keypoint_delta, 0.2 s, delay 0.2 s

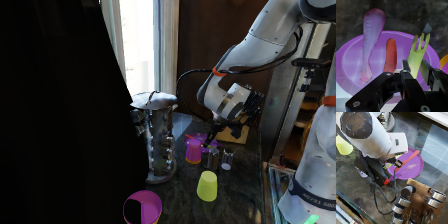R 207 490 716, -30 94 15, -48 -1 -87, 20. Camera 532, 1 40 92, 100 -1 0

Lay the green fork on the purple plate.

R505504495508501509498501491
